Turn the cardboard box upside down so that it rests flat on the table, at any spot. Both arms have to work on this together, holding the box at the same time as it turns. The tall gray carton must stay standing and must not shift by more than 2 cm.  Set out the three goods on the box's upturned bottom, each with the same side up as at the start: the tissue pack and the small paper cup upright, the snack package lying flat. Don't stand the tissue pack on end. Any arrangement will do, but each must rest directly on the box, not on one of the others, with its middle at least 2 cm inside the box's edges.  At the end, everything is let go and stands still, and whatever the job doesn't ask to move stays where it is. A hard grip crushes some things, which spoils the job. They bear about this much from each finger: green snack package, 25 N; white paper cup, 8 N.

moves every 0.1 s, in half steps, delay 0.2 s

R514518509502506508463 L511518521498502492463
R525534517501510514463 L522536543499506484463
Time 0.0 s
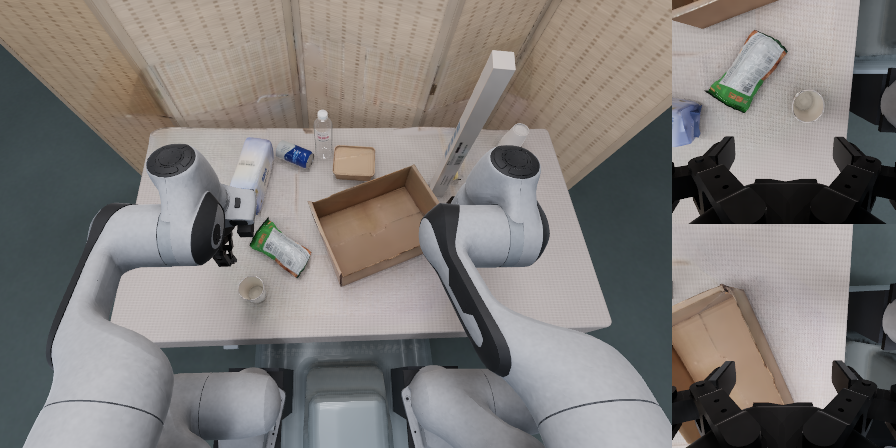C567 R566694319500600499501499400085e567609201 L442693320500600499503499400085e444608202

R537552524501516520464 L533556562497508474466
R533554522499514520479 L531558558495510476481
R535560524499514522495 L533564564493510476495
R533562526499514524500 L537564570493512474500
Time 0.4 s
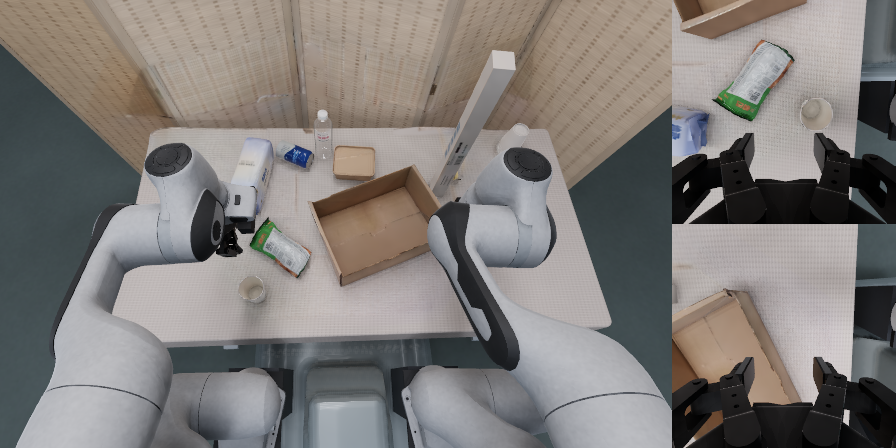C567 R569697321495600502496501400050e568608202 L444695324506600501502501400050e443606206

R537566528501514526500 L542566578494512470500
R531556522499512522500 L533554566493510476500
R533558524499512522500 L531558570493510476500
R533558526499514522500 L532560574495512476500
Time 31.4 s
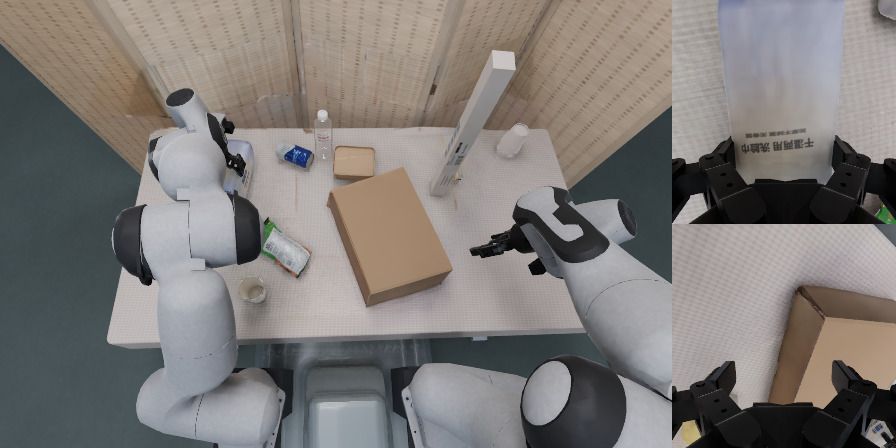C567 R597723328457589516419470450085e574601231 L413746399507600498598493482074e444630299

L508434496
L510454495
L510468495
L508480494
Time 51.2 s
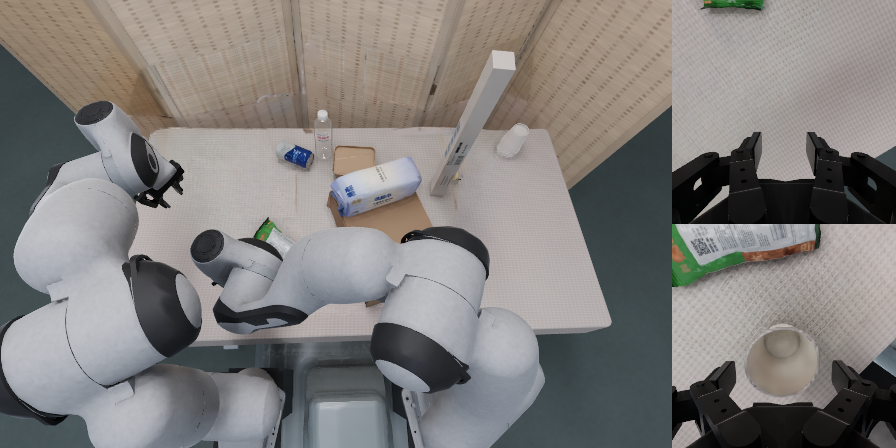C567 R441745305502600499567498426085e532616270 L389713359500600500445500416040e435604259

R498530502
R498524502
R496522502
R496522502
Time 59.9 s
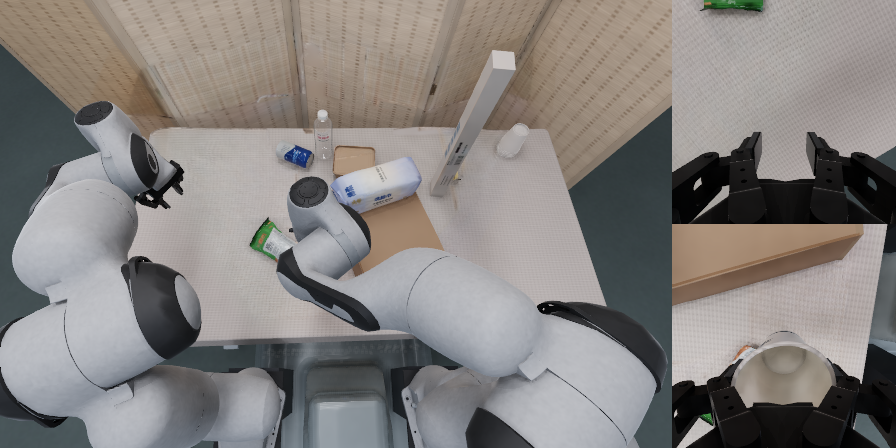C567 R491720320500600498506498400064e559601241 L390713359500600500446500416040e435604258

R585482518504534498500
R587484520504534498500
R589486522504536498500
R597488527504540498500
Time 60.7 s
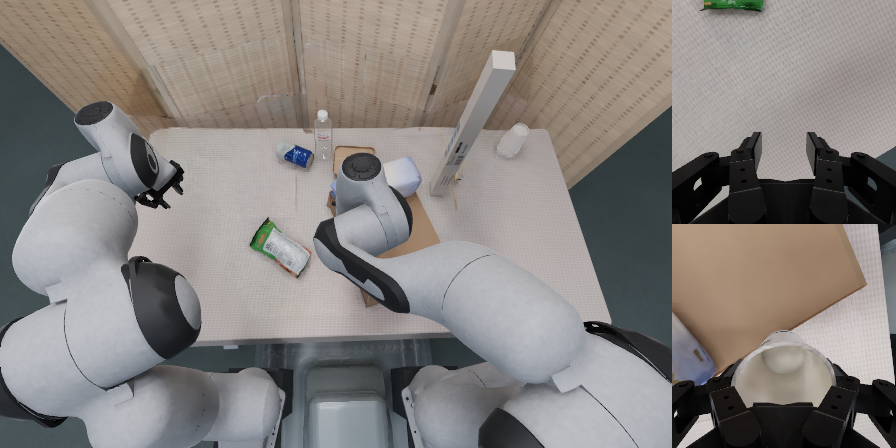C567 R513716331499600498476498403064e563600237 L390713359500600500446500416040e435604258

R581496526504532496500
R585500530504534496500
R584502534504536494500
R590504543504538494500
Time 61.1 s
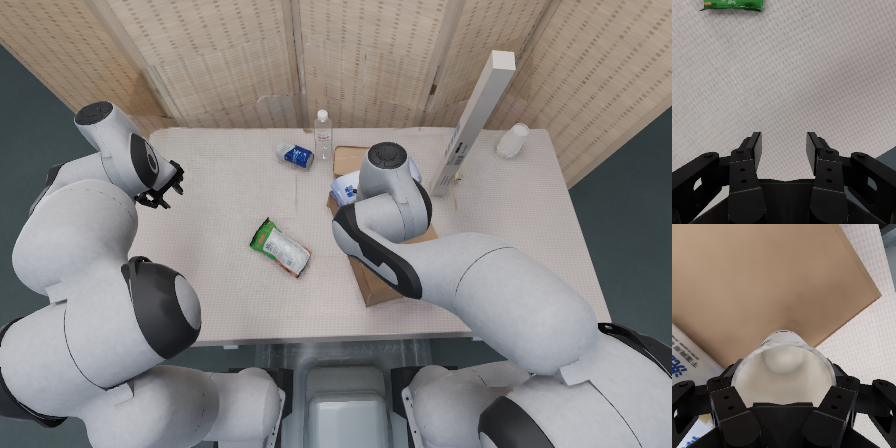C567 R523716336498600498462497408064e564600238 L390713359500600500446500416040e435604258

R576506538504532494500
R576512544504532494500
R576520552502534494500
R575524556502536494500
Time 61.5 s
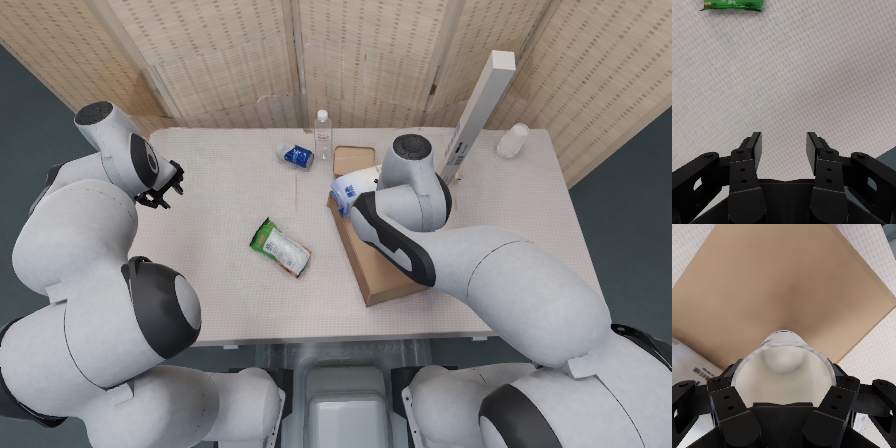C567 R534716341497600498449497414064e565600239 L390713359500600500446500416040e435604258

R564524549502530494500
R556528545502526494500
R546530536504524492500
R540530532504522492500
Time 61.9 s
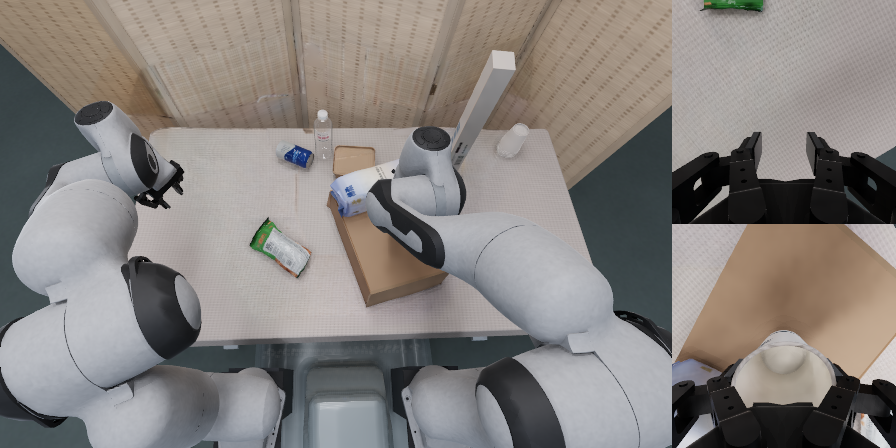C567 R543718347497600498437497422064e565601244 L390713359500600500446500416040e435604258

R535528528504520494500
R531522524504516494500
R525520517504512494500
R519520513504510494500
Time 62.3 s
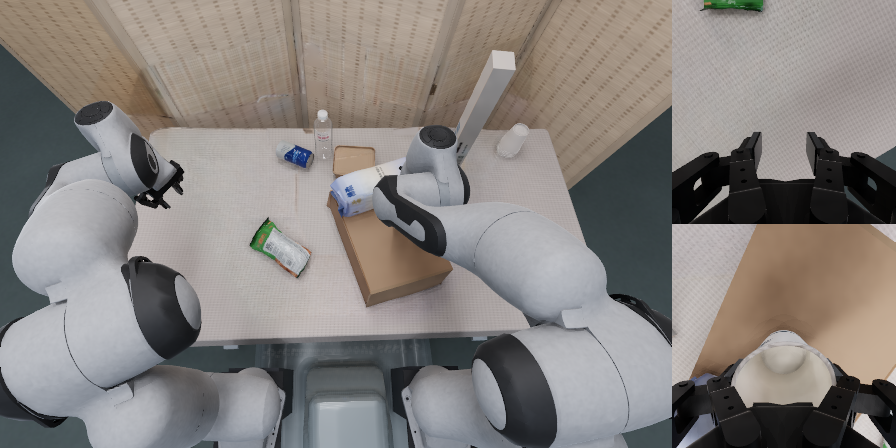C567 R548722350497600498431497427064e565601248 L390713359500600500446500416040e435604258

R515522511504510494500
R516522509504508494500
R516524509504508494500
R516520507504508494500
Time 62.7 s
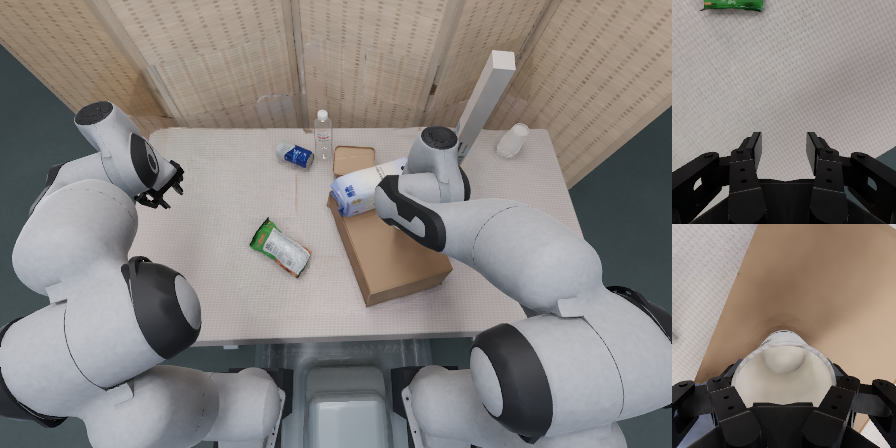C567 R549724351497600498430497429064e565601251 L390713359500600500446500416040e435604258

R516514507504508494500
R516508505504506494500
R516506505504506494500
R516504505504506494500
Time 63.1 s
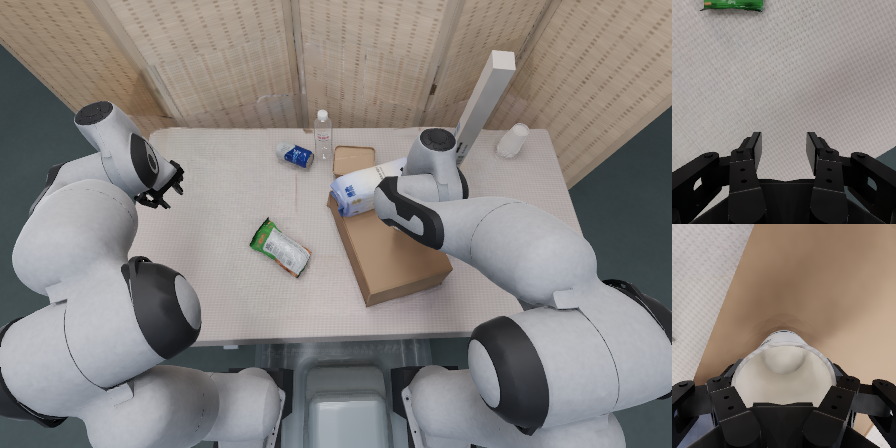C567 R549726352497600498429496429064e565602253 L390713359500600500446500416040e435604258

R516504505504506494500
R514504503504506494500
R508506500
R502504496
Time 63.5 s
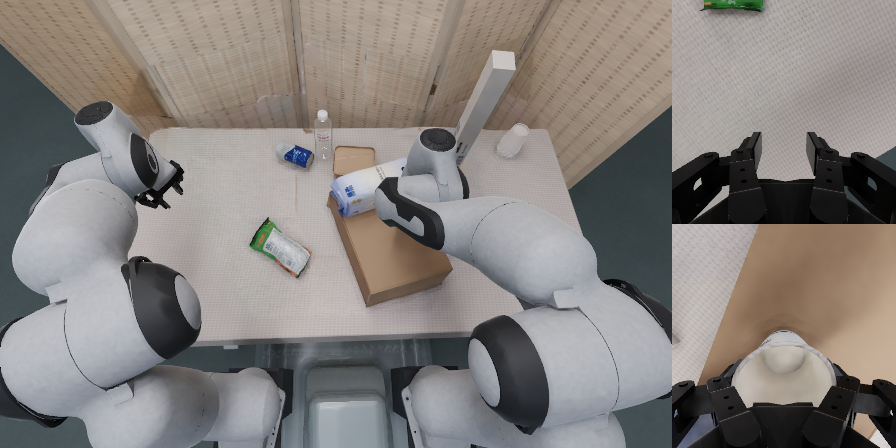C567 R550726352499600499428498431064e565602253 L390713359500600500446500416040e435604258

R498504496
R498502494
R498502494
R498502494
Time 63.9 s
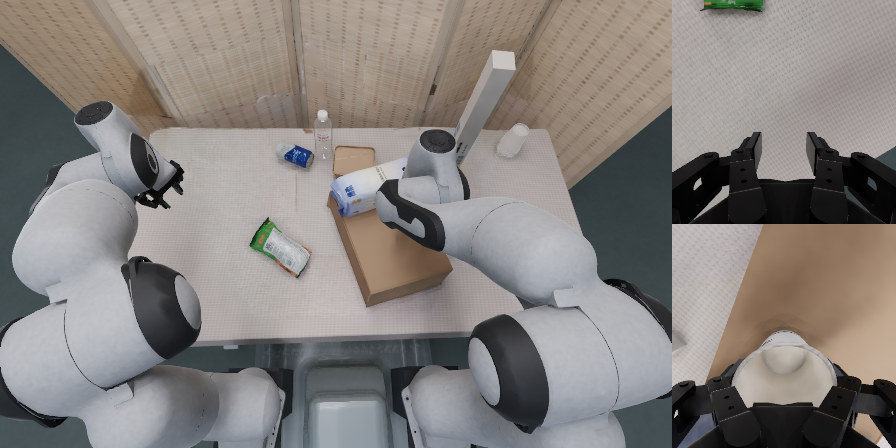C567 R551727353500600500427500432064e565602253 L390713359500600500446500416040e435604258

R498500496
R498500496
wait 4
R500498498500500500521
R500498498500500500521
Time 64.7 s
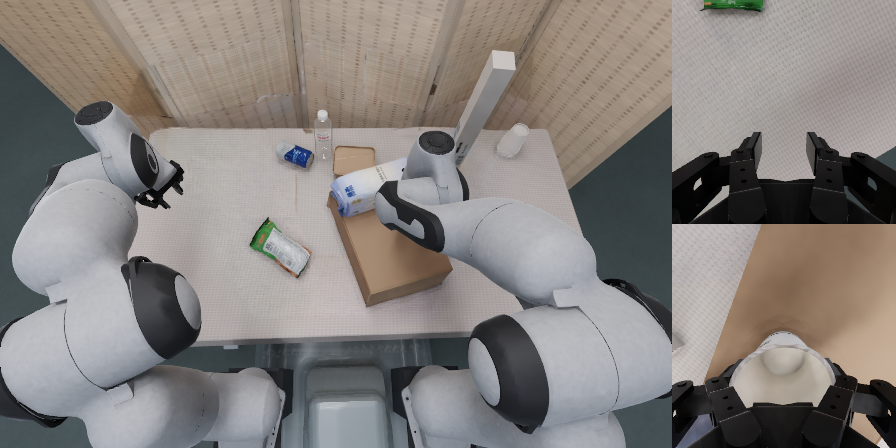C567 R551727352500600500427500432064e565602253 L390713359500600500446500416040e435604258

R500498498500500500521
R500496502500500500508
R500492504
R500492504
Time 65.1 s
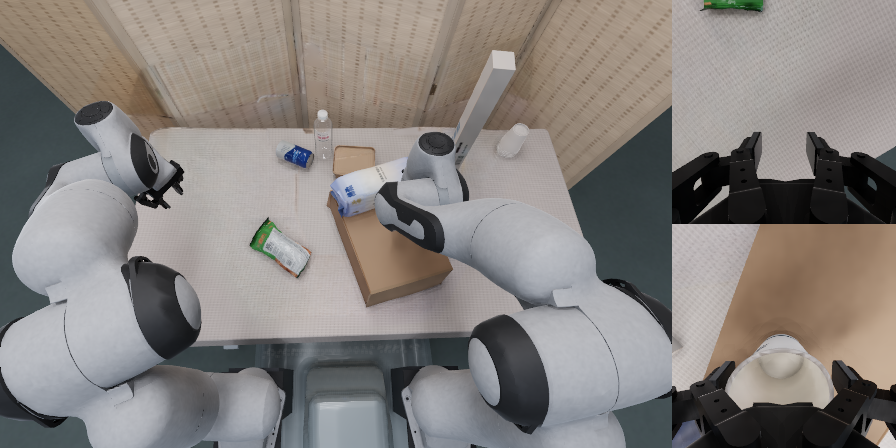C567 R551728352500600499427500432085e565602253 L390713359500600500446500416040e435604258

R500492504
R500494504
R500496504
hold
hold
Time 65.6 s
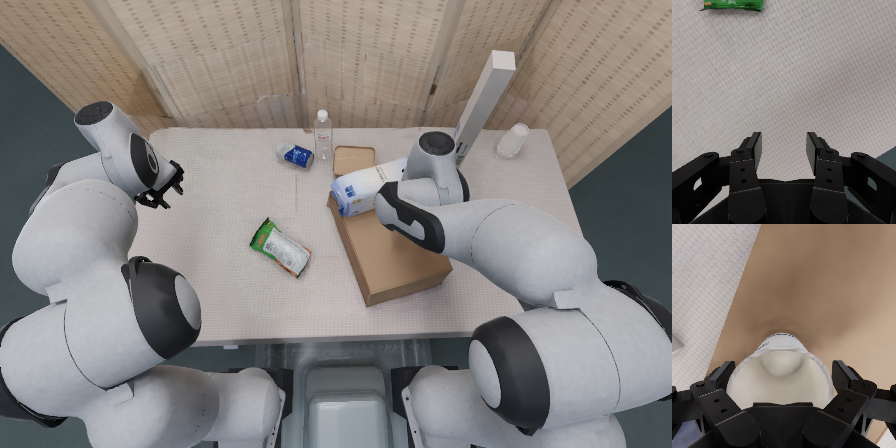C567 R551727352500600500427500432085e565602252 L390713359500600500446500416040e435604258

R500472502 L518516499
R500446500 L536532498
R488420495 L558552497
R479406489 L574566498
R471410485 L572566498
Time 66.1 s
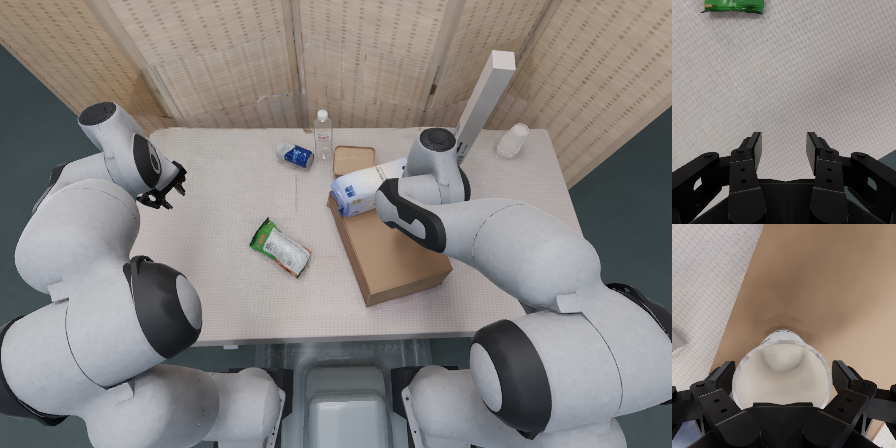C567 R551724353500600500427500432085e565601250 L392714359500600499446499416040e435604259

R449434473 L570564495500500496500
R430458464 L568560493499500490500
R412476460 L568560495497498486500
R402492455 L572562498497498484500
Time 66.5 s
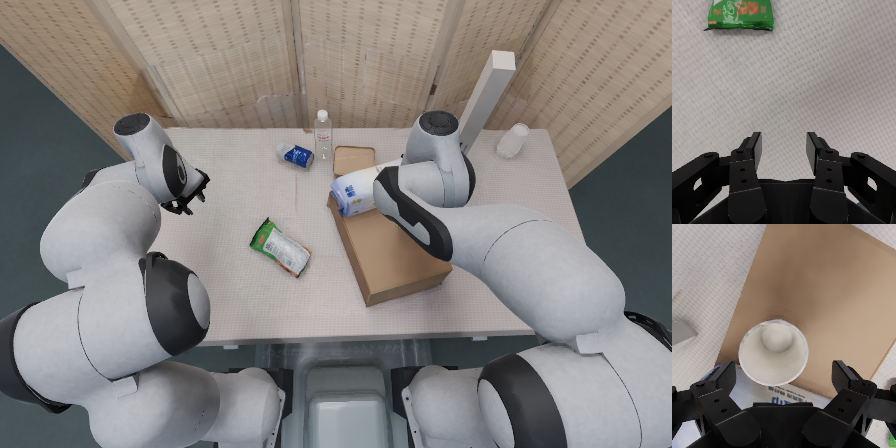C567 R547710351501600501427501432085e566600243 L402724359500600497445497416040e437604261

R400500453 L574564500497498484500
R402506449498498506500 L576566500497500482500
R407514447498496508460 L576566500495500482500
R409520447498494510460 L574564500495502482500
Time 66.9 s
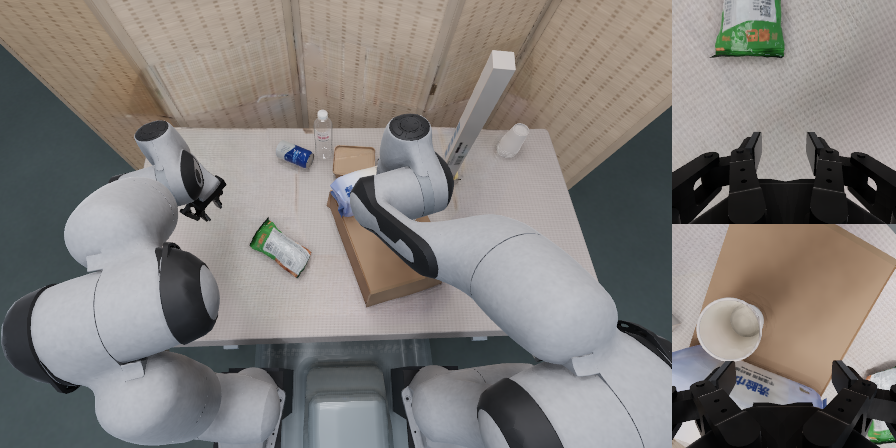C567 R533708347502600501428502431085e564600239 L413732357506599492446497416040e438606266

R408524449497492512460 L572564502497502482500
R410532453499492514471 L566558503499502486500
R410540455501492514487 L560554507502502490500
R412546458501492514495 L558550507504502492500
